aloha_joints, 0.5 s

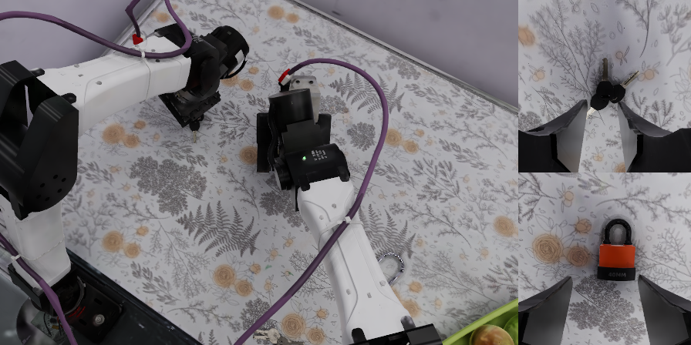R joints 46 139 121 -37 6 12, 415 106 56, 48 32 -82, 54 -84 -1, 68. L joints -6 117 87 -55 -31 -79, 395 320 44, 11 50 -86, 96 -27 -3, 34. Camera 139 -6 762, 29 19 -94, 54 -84 0
[-0.113, 2.050, 1.513, -0.968, -0.534, -1.376, 0.36, 0.797, 2.428, 2.117, -0.648, 0.113, 0.208, 0.72]

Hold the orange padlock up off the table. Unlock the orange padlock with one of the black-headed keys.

[-0.107, 2.034, 1.514, -0.960, -0.529, -1.380, 0.36, 0.797, 2.437, 2.133, -0.676, 0.142, 0.227, 0.72]
